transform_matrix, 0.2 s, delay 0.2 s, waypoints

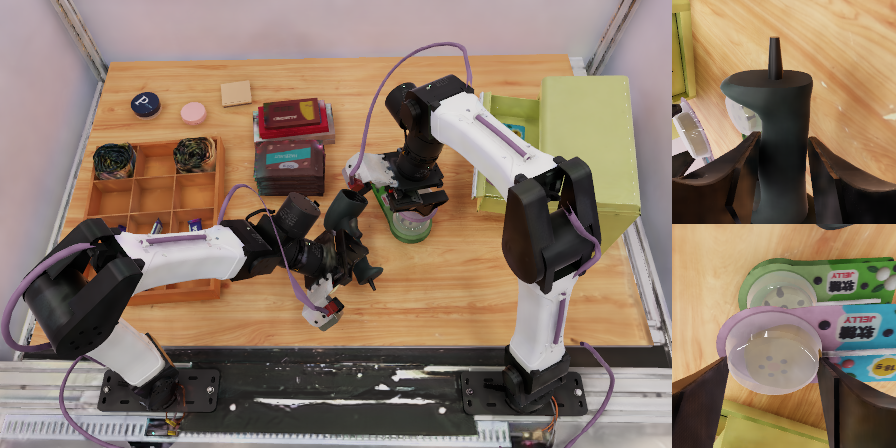R 322 -137 113, -8 21 -97, 94 33 -1, 65. L 218 -28 75, 0 -75 -66, -20 64 -74, 35. Camera -187 -27 936, 48 3 -88, 1 -100 -3
right matrix: -0.319 0.944 -0.084 0.322 0.921 0.330 0.209 -0.137 0.225 -0.011 -0.974 0.113; gripper: 0.065
left matrix: -0.981 -0.196 -0.001 0.218 -0.128 0.644 -0.754 -0.028 0.148 -0.740 -0.657 0.075; gripper: 0.035

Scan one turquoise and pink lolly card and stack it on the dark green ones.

right matrix: -0.334 0.940 -0.066 0.324 0.920 0.341 0.195 -0.138 0.206 0.004 -0.979 0.111; gripper: 0.050
left matrix: -0.980 -0.197 0.007 0.218 -0.136 0.648 -0.749 -0.028 0.143 -0.736 -0.662 0.075; gripper: 0.000
